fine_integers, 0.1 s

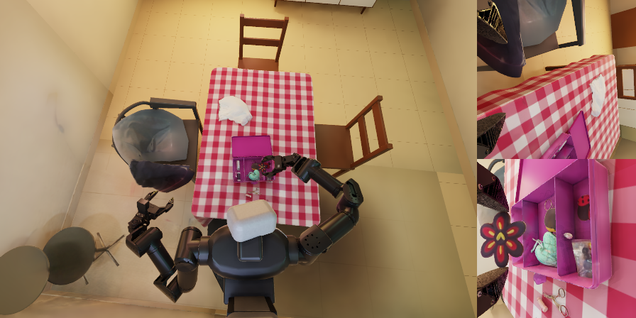R 448 -124 120, 1 72 -70, -100 2 1, 76. L 273 442 204, 75 -32 -57, -38 -92 1, 92. Camera 74 45 1368, 33 -1 -94, -1 -100 1
44754,-12446,12029,-17337,17688,7398,7629,27334,44164,20408,25829,-5037,13391,9240

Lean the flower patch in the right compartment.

46867,-15030,11250,-17191,16681,8235,5782,27334,44164,20408,25829,-5037,13391,9240
